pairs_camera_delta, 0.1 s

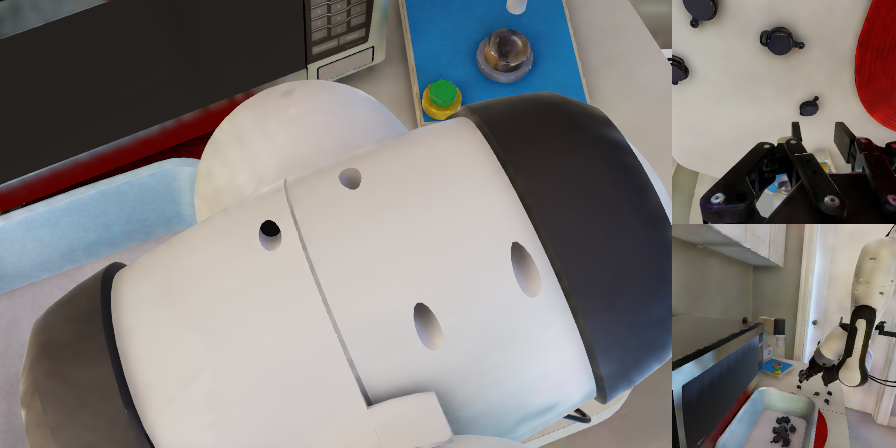R 89 16 1004, 15 -7 99, -96 -24 13, 37. Camera 954, 0 -47 -88

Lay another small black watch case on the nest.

position x=+3 y=-7 z=+16 rotation rx=+1.8 ry=+0.5 rz=+0.3 grip=+1
